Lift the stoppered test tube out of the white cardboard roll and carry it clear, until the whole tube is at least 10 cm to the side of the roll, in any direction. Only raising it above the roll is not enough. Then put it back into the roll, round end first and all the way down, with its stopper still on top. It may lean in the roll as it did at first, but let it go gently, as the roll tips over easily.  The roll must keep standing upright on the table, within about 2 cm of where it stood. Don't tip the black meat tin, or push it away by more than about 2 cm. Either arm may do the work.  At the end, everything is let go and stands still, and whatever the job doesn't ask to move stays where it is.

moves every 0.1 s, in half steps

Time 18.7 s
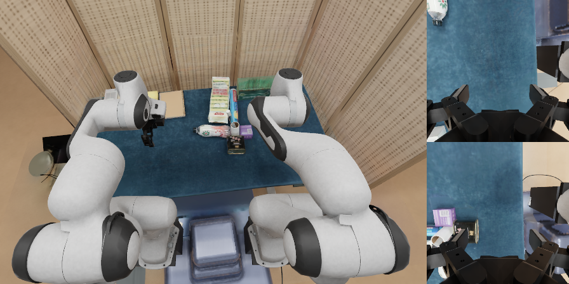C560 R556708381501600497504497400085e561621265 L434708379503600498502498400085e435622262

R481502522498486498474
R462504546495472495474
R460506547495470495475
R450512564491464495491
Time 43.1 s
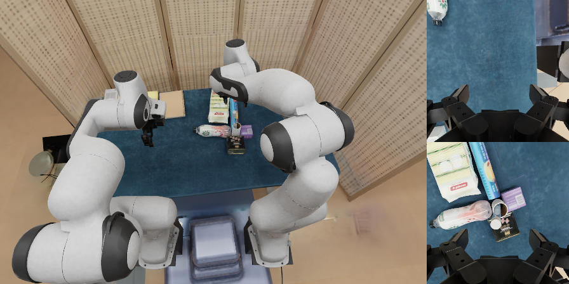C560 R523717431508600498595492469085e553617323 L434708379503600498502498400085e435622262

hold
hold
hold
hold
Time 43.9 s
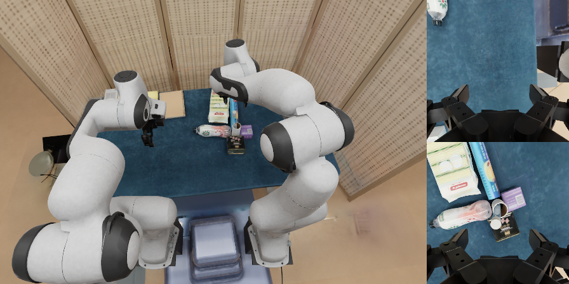C560 R523717431508600498595492469085e553617323 L434708379503600498502498400085e435622262

hold
hold
hold
hold
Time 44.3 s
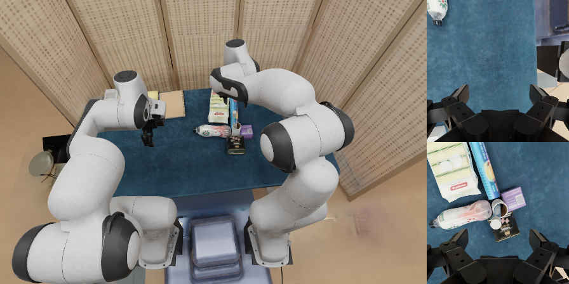C560 R523717431508600498595492469085e553617323 L434708379503600498502498400085e435622262

done
